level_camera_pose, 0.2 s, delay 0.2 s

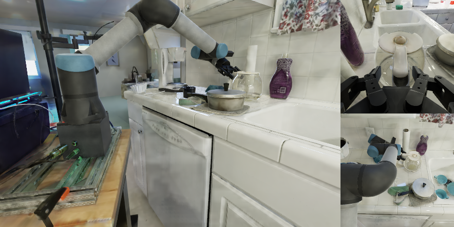R 370 68 946, 40 50 -77, -89 0 -46, 62. Camera 184, -1 28 96, 100 2 0
R593517487540550423411500454062

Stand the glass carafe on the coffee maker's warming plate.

R593518486540550423411500454000
